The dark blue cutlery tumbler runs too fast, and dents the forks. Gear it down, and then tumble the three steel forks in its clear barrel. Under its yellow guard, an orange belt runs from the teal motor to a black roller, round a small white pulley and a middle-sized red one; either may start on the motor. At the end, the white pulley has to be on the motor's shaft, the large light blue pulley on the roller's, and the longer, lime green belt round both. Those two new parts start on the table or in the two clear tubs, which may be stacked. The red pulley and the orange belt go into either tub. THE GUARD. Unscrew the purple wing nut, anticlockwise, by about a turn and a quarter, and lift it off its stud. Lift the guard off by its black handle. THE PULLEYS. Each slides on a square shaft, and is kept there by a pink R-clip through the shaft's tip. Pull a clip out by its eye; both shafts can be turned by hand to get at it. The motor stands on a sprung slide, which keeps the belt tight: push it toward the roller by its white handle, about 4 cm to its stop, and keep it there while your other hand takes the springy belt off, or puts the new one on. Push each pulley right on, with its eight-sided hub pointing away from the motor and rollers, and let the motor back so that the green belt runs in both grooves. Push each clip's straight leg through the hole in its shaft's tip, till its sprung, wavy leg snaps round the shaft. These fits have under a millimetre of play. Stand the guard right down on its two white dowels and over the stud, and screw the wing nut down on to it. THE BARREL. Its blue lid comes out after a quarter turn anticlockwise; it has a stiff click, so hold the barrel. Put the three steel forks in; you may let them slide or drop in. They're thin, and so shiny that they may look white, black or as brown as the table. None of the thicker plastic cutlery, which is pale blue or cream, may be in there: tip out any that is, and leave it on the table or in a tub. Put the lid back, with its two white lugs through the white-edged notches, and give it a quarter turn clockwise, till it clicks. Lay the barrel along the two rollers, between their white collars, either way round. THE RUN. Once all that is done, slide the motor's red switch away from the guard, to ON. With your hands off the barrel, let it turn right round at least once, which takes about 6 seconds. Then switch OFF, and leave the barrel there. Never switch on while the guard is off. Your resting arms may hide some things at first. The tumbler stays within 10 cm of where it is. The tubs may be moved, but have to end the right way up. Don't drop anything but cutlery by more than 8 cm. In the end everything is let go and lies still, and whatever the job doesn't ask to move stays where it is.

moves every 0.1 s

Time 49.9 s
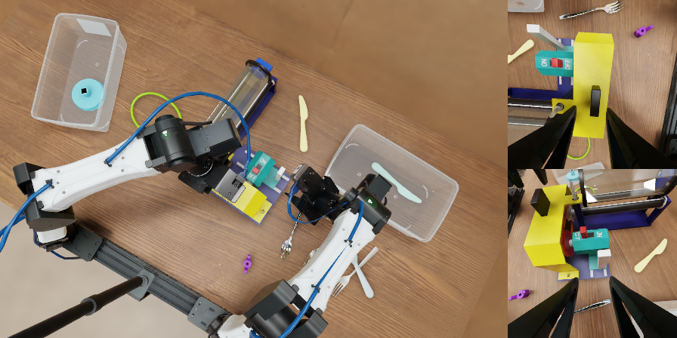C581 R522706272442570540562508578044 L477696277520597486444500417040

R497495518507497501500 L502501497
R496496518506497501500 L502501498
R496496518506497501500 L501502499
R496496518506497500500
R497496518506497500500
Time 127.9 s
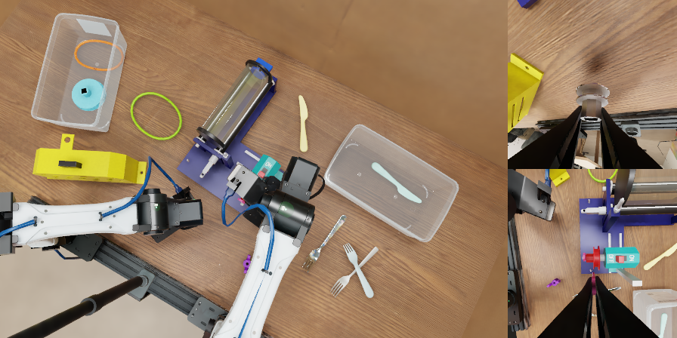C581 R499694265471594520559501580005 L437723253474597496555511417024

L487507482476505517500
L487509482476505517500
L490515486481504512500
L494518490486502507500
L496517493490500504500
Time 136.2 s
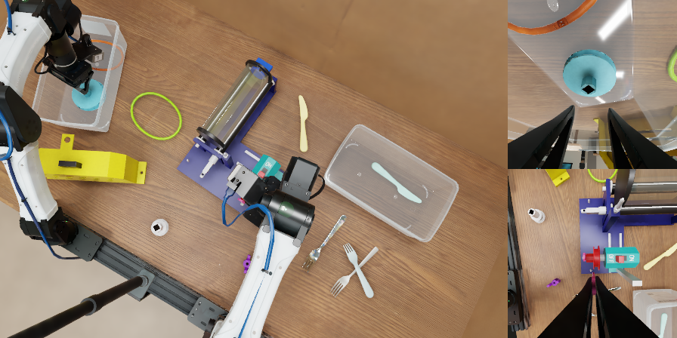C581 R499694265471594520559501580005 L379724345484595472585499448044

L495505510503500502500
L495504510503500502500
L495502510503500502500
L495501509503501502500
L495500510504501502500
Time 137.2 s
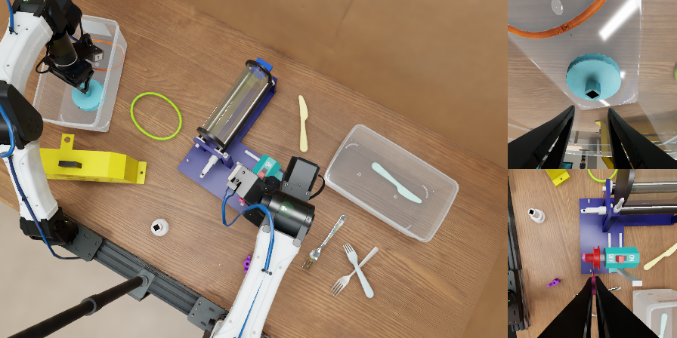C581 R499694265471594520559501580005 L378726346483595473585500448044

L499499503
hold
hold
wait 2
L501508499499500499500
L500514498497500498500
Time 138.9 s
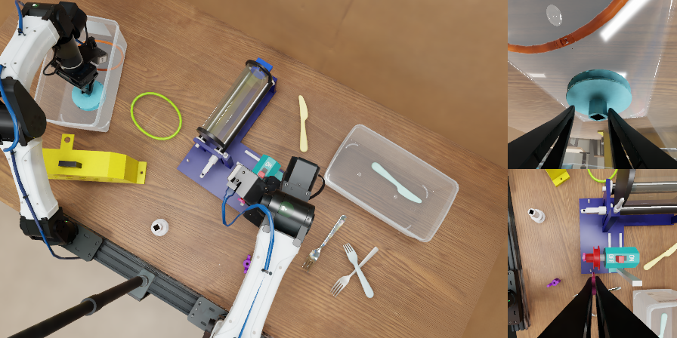C581 R499694265471594520559501580005 L377733349482595473585501447044

L502508490495500498500
L502507490495500498500
L502506491496500498500
L502505492497500498500
L502504493497500498500
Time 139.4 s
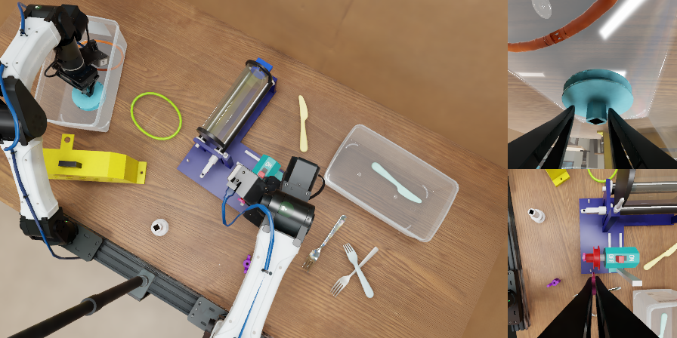C581 R499694265471594520559501580005 L377735347482594471585500447044

L502502495
L502500498
hold
hold
hold
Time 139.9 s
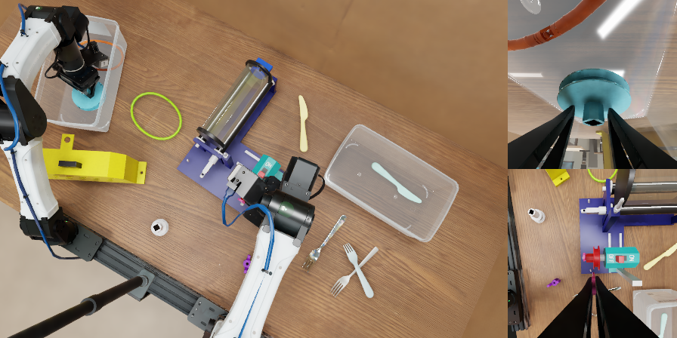C581 R499694265471594520559501580005 L378736347484594470585498447044

hold
L499499500500500501495
L499499500500500501495
L499499500500500501494
L499499500500500501494
L500499500500500501494
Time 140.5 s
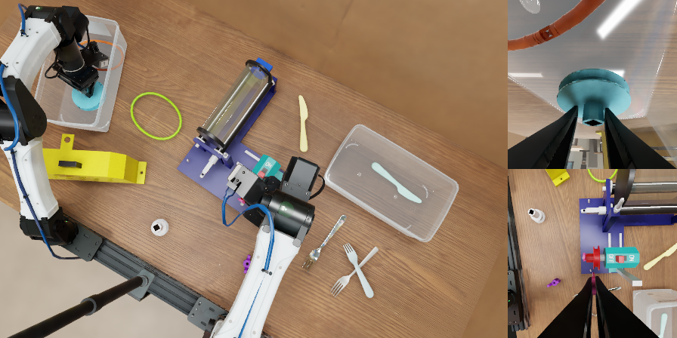C581 R499694265471594520559501580005 L378736347484594470585498447034

L499499500500500501494
L500499500500500500494
L500499500500499500494
L500499500500499500494
L500499501501500500494
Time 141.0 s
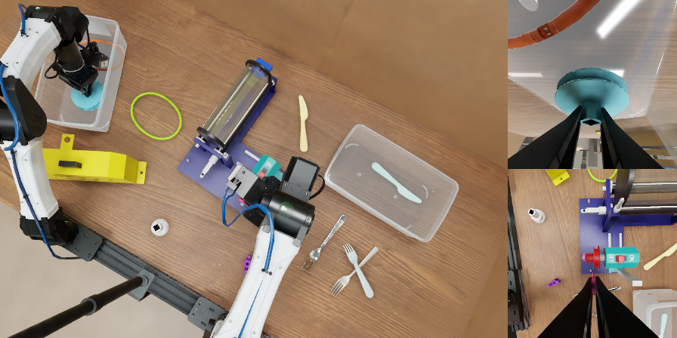C581 R499694265471594520559501580005 L378735346484594470585497447025

L500500501501500500494
L500500501501500500495
L500500501501499500495
L500500501501499500507
hold
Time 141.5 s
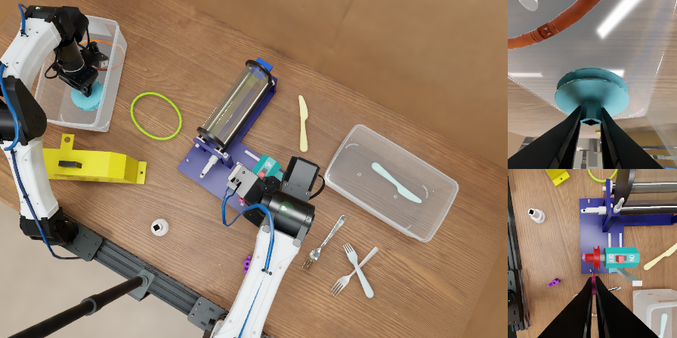C581 R499694265471594520559501580005 L378735346484594470585497447025

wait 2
L500488500501500500500
L500476500503500500500
L500465502505500500500
L500455503507500500500
L503448506511500500500
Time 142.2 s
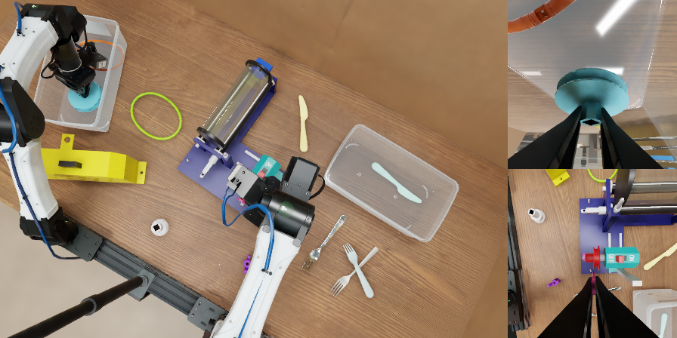C581 R499694265471594520559501580005 L377731344484593468585497447025

L505445509513501500500
L510436504516501500500
L515429500519502501500
L521424491522502501500
L527425483523503501500
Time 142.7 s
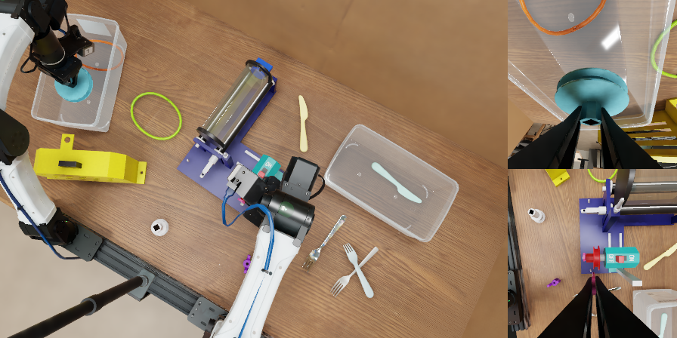C581 R499694265471594520559501580005 L381708343485598487585506447025

L529442478521502498500
L529457477519500496500
L527469475515498494500
L531480473513497490500
L534486471512497486500
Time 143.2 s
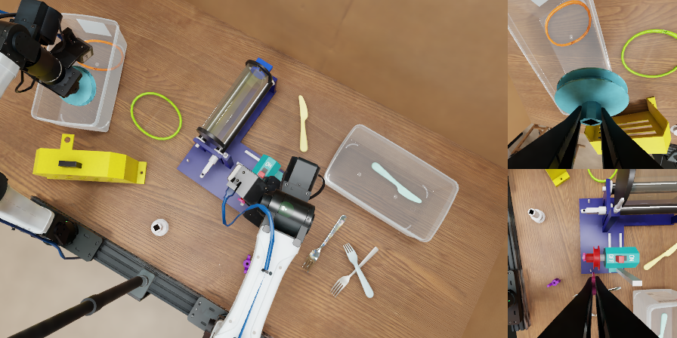C581 R499694265471594520559501580005 L391696333491599510585513450025

L532489473510497486500
L534489473510497484500
L536491472511497482500
L533491473509498484500
L534490471508498483500
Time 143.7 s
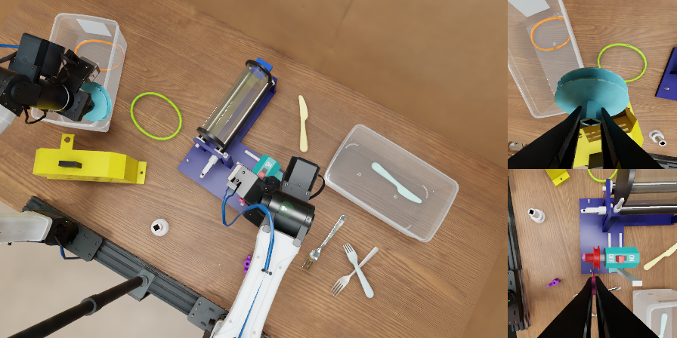C581 R499694265471594520559501580005 L402695322508597524589504454025

L536491472509497482500
L533493473508498484500
L534491471508497483500
L535491471509497482500
L530492473507497484500
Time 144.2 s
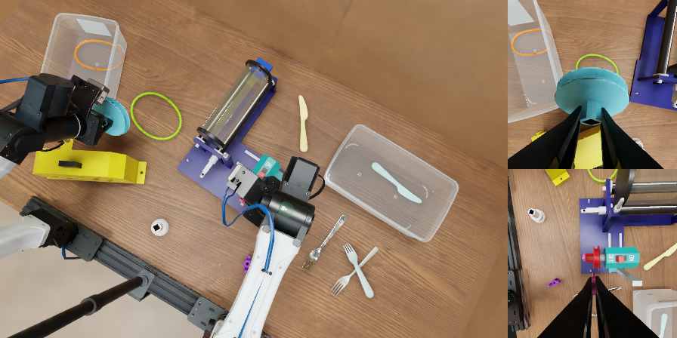C581 R499694265471594520559501580005 L414694311527589537589492455025

L530492472507496484500
L532493472508496483500
L527494475507496485500
L524493476508494486500
L525493476509493485500
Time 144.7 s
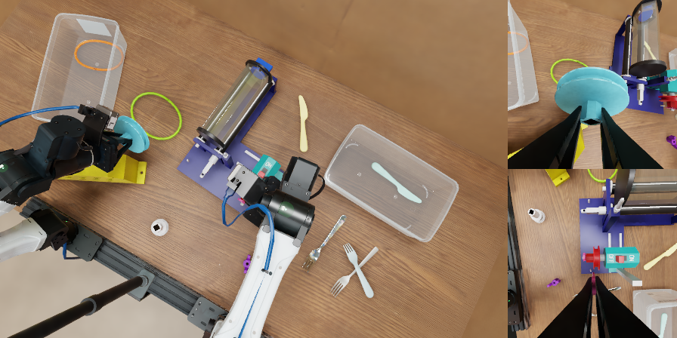C581 R499694265471594520559501580005 L427694299545577546586477453025

L522493479508493487500
L520493480508491486500
L523492480510491485500
L519493482509491487500
L518494483509490487500
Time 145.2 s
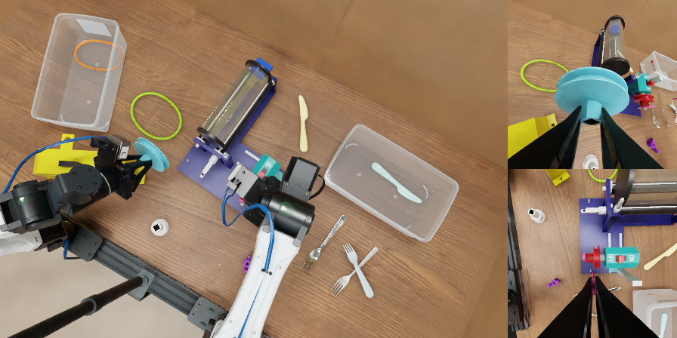C581 R499694265471594520559501580005 L439694287558561554581466452025

L520494483510489485500
L517494484509490486500
L514504486508490487500
L516511486507490486500
L516517484506492488500
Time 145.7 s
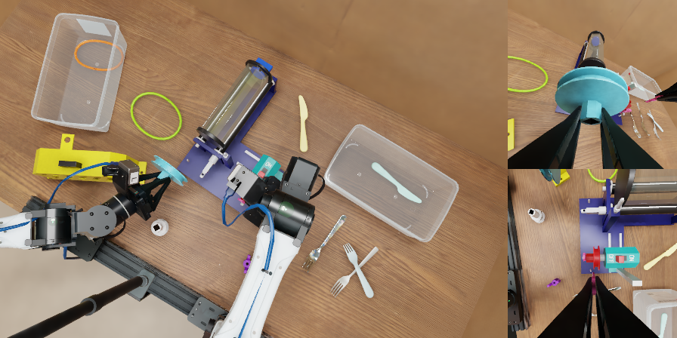C581 R499694265471594520559501580005 L450696278568541561573452452025

L511526487504493490500
L509530490503494490500
L508536490501495492500
L503527492501497497500
L503527492500498497500
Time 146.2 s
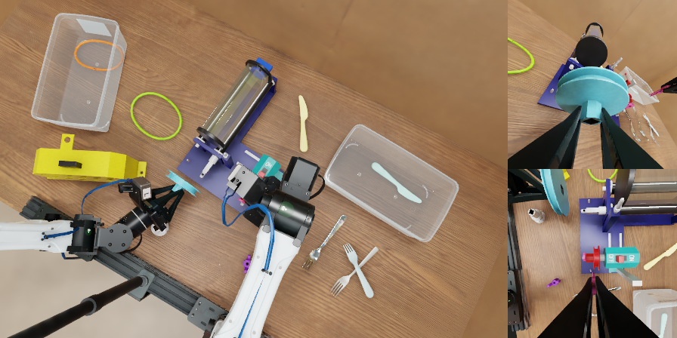C581 R499694265471594520559501580005 L455708273571530564566442453025

L507524492499498493500
L508532491499499495500
L505532492499500498500
L506524498500499499500
L508516503500499499500
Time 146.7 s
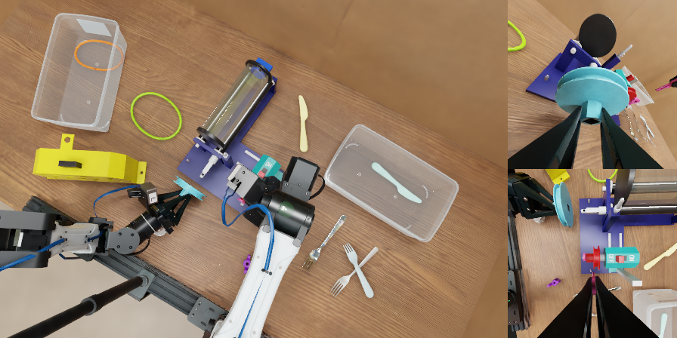C581 R499694265471594520559501580005 L457719271573526563561435455025

L508509504
L510503506
L512498507
L514496507
L517494505501502497500
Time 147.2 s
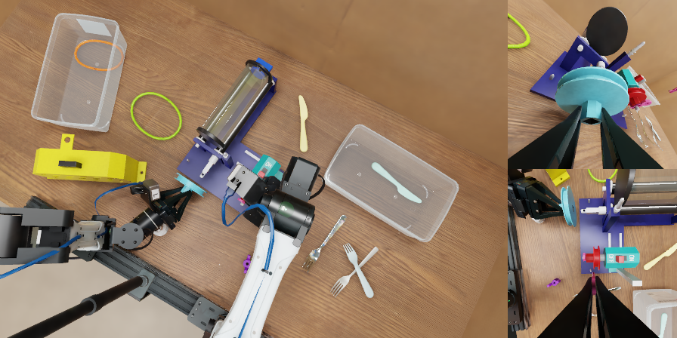C581 R499694265471594520559501580005 L457722273572527564563435457025

L517493505501502497500
L517494506
L516494504
L514495502
L512495500
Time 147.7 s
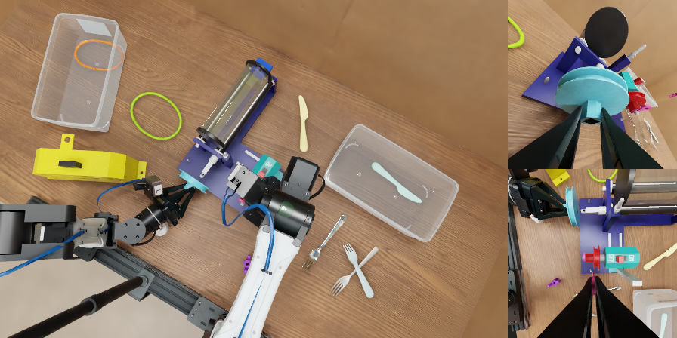C581 R499694265471594520559501580005 L459722275573526563562434457025

L511495500
L511494500
L511494500
L509496500
L505499500
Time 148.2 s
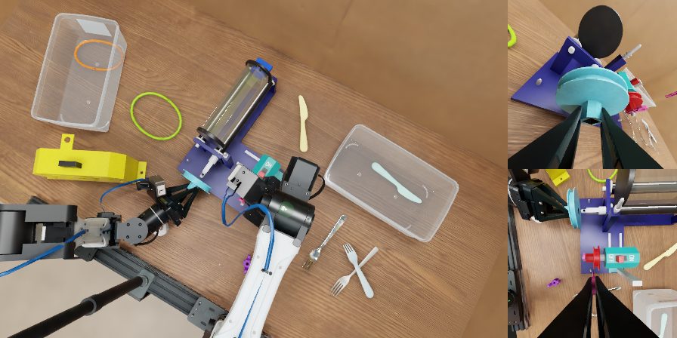C581 R499694265471594520559501580005 L461721275574525563560434456025

L502500500
hold
hold
hold
L501498501499501500500
L502498502498502500500
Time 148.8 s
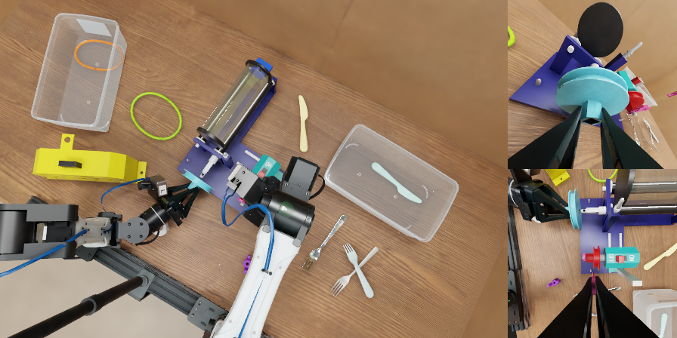C581 R499694265471594520559501580005 L462722275573526563562435455025

L502496502
L503492500499501497500
L503490499499501497500
L502491499499500497500
L502491499499500497500
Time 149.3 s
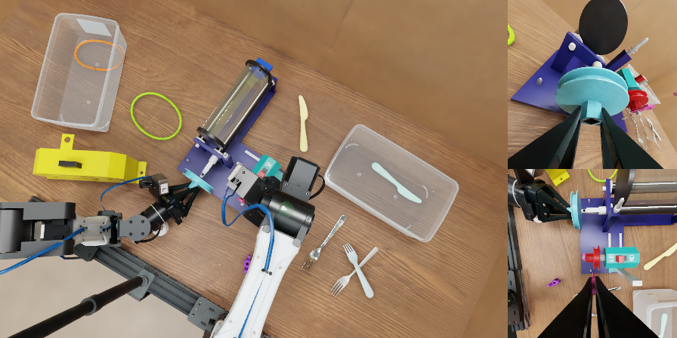C581 R499694265471594520559501580005 L462722276574528562562436455025

L502491500500500496500
L501493500499500497500
L500496499
L500498499
hold
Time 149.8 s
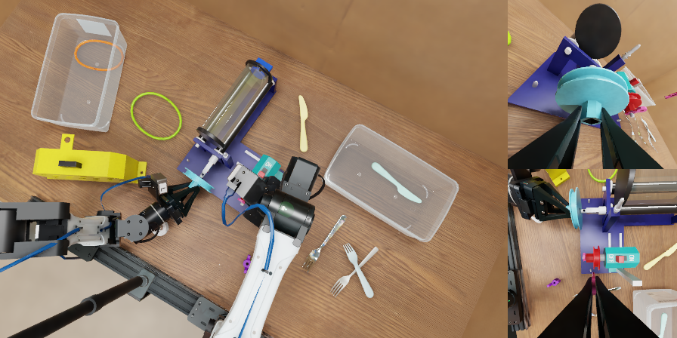C581 R499694265471594520559501580005 L462720276574526561560434455025

hold
hold
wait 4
L500502500
L500503501
L499503501
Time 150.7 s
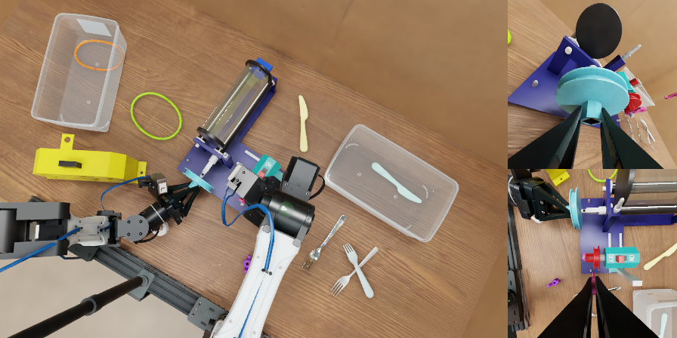C581 R499694265471594520559501580005 L462720276575526561560433456025

L499503501
L499503501
L499503501
L499503501
L499503501
L499503501
